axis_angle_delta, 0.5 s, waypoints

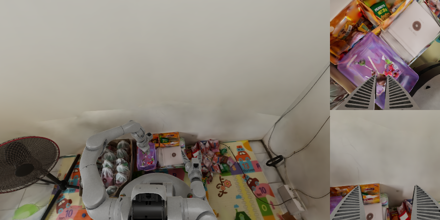R 409 -247 551, 93 -1 -36, -1 -100 1, 119. L 496 89 355, 3 -8 -100, -64 -76 4, 22. Camera -125 -64 1653, 64 0 -77, 0 -100 0

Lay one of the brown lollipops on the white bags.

left position: 0.3 -18.5 -4.3; rotation: -0.59 -0.80 0.01 11.5; gripper: 0.8
